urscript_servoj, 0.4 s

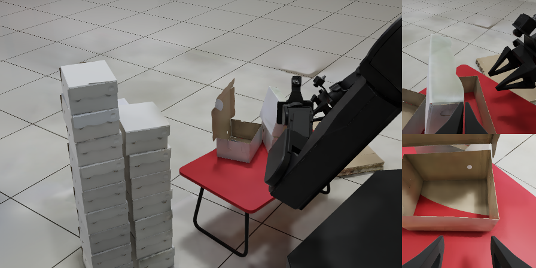R joints -26 44 41 -55 -31 45 -3, 469 -306 82, 53 65 -54, 77 -64 -2, 43. L joints 30 -7 -64 80 30 7 -15, 442 -153 181, 58 -76 -29, -79 -61 1, 1. Camera -272 1057 871, 58 -65 -49, -75 -66 -1
servoj([-0.4588, 0.7655, 0.7213, -0.9676, -0.5439, 0.7779, -0.0569]) # right
rq_move(144) # right
servoj([0.5154, -0.1237, -1.1234, 1.3932, 0.5214, 0.1232, -0.2558]) # left
rq_move(251) # left

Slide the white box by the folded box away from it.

servoj([-0.3923, 0.8015, 0.6649, -1.1088, -0.6203, 0.6868, 0.0432]) # right
rq_move(180) # right
servoj([0.4556, -0.1512, -1.1525, 1.3806, 0.5016, 0.1350, -0.2420]) # left
rq_move(181) # left
